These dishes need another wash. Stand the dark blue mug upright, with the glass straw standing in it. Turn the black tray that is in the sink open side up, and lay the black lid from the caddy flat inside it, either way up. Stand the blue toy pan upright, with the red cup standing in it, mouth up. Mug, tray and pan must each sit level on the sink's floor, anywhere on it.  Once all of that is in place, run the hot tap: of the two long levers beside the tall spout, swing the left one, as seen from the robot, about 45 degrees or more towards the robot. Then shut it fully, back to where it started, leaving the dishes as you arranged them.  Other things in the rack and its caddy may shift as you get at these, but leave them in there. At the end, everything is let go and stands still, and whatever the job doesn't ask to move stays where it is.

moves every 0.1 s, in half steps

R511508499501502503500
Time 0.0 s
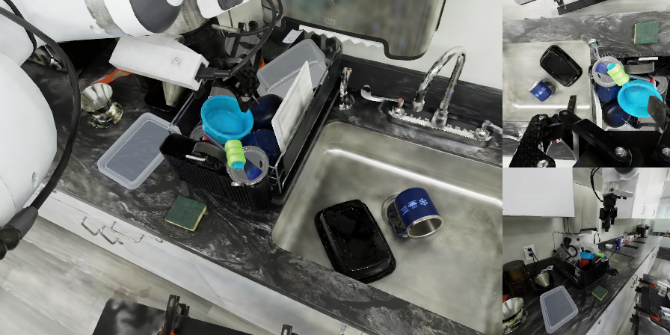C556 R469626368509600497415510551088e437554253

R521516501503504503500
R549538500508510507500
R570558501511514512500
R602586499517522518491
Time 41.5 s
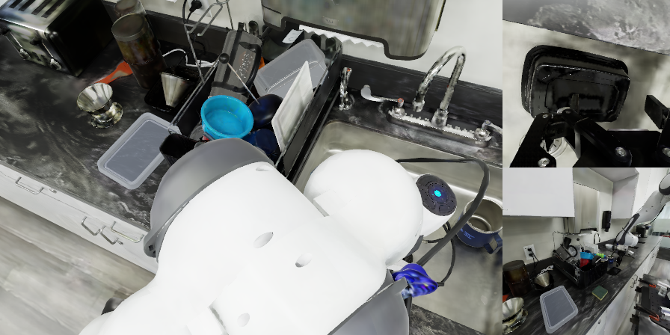C556 R525729341476596512407474527083e490574281

R493490489498506499500
R495494496
hold
R499502504
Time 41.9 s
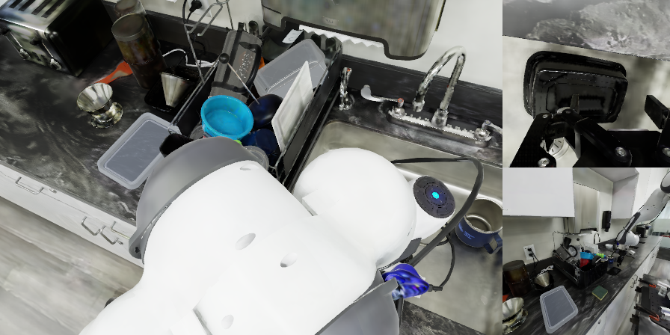C556 R524727339477597512408474530083e488572281

R501504504
R501504504
R501504503
R503504503
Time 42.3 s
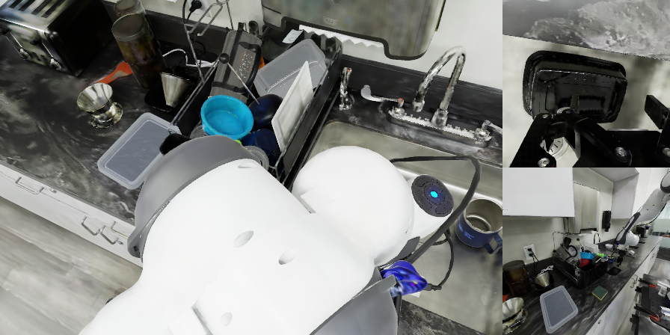C556 R524727339477597512408475530083e488572281

R503504503
R503504503
R501504503
R501504503
R503504503
R501504503
R503504503
R503502503
R503502503
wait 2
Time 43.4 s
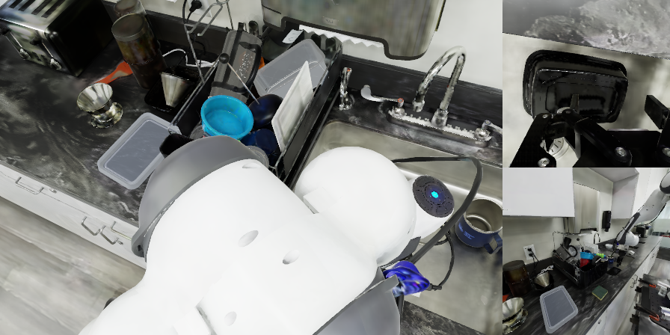C556 R524727339477597512408474530083e488573281

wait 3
R506502508499498497500
R512504519497496497500
R529510544494494492500
R545516566492492487500
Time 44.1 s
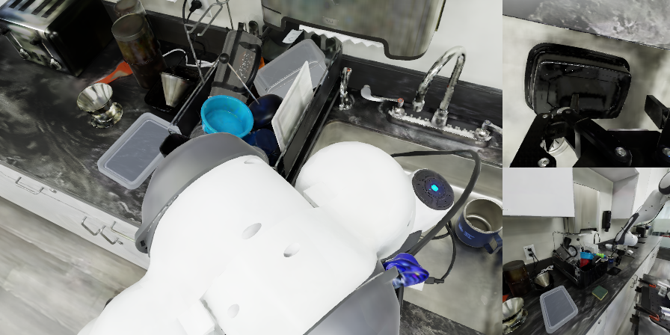C556 R527728343479597511407477528083e489574284

R561526593489490482500
R573536614488488479500
R581544621487488476500
R585550622487488476500
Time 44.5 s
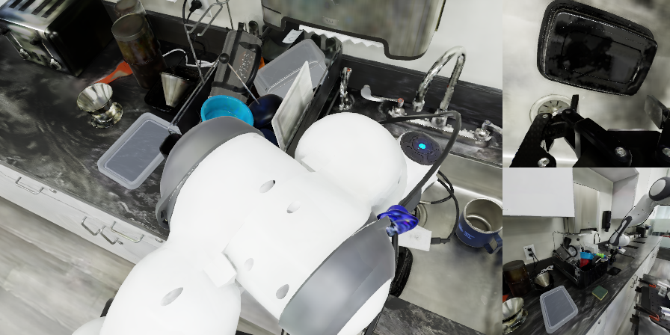C556 R535730357489599507404487523083e490580293

R577550603488490481500
R569546583486492485500
R553536554489494490500
R543526536490496492500
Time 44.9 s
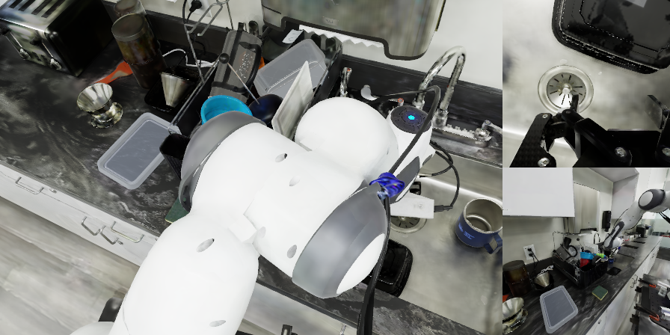C556 R545736373498600503402498517083e491591305

R528516516491500495500
R518510502492502497500
R511504493494502500500
R506502489494502500500
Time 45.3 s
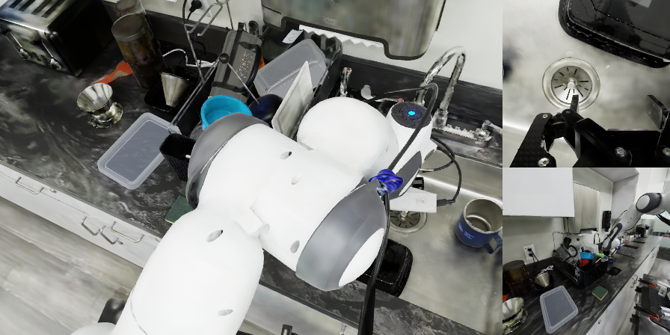C556 R547738375500600503401500517083e492594307

R502500488494502500500
R502502488494502500500
R501500490
R500500494
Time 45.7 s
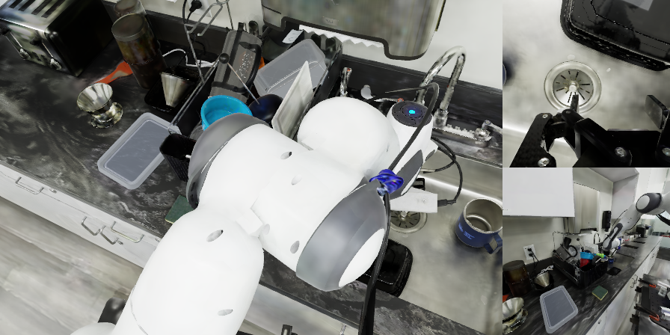C556 R548738374500600500402500517083e492594307

hold
hold
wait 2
R498518499
R497536497
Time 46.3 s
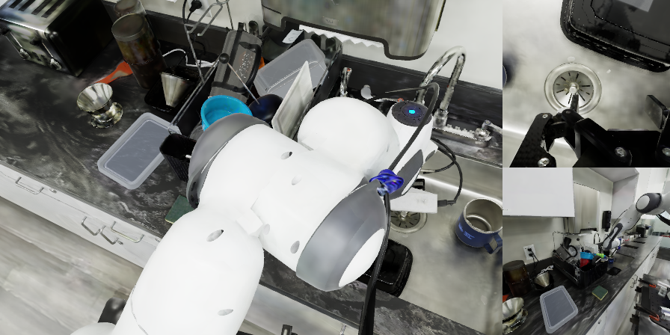C556 R548738374500600500402500518083e492594307

R496570494
R498598495
R501608498504500499500
R504608501
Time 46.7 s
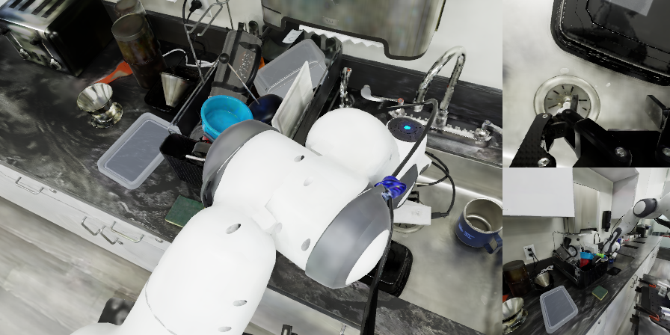C556 R546748371498600498402499518083e494600309

R498582493508498503500
R492556480509498505500
R483530464512496508500
R475512451514494509500
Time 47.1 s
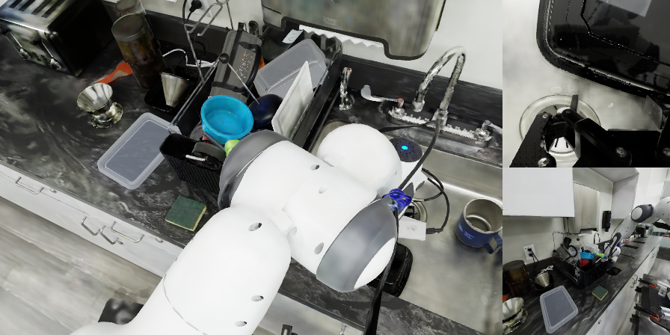C556 R544760367496600498402496518083e498607310

R464500443514492509500
R458492437513492506500
R461484448511492506500
R464484458509492505500
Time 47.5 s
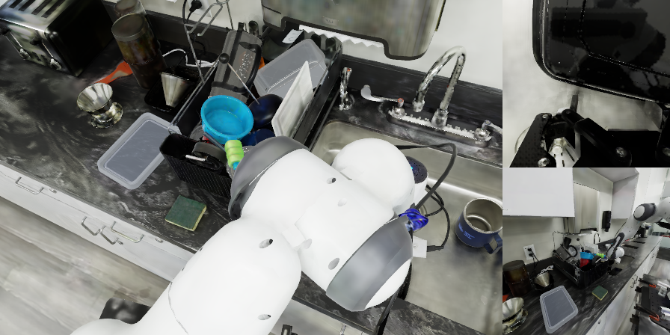C556 R541762360493600501402493518083e500606306

R470480475510494508500
R472478478509494510500
R474474478511494517500
R474470478512494521500
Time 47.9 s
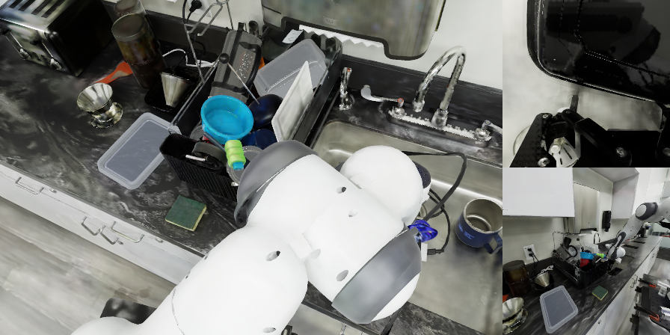C556 R540761360490599505402489517083e503605302

R476472477511494518500
R476476477508494513500
R476482477505494510500
R476486479502494507500
